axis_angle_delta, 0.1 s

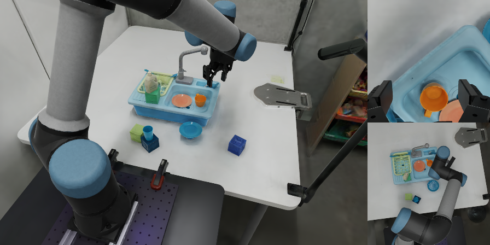R 597 -208 214, 0 0 -100, -76 65 0, 64. Camera -228 -294 792, 68 19 -71, 26 -96 0

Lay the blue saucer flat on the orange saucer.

position: -0.7 0.0 -0.7; rotation: 0.77 0.30 -0.57 2.1; gripper: 6.4
